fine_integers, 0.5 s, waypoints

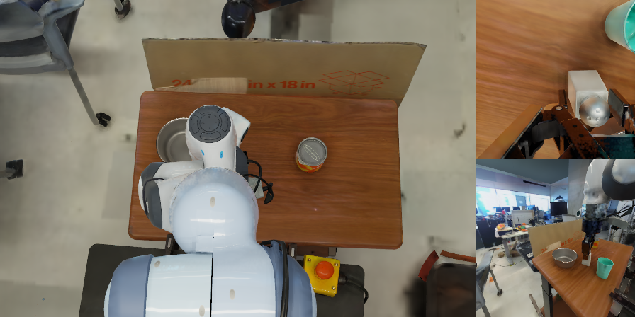R 498 66 46, 0 0 -100, -35 94 0, 47. Camera 185 -20 1291, 28 3 -96, 12 -99 0
49768,6622,4641,-5599,30894,61,4714

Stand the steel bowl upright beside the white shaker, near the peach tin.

49641,6515,4781,-5585,30895,60,5542
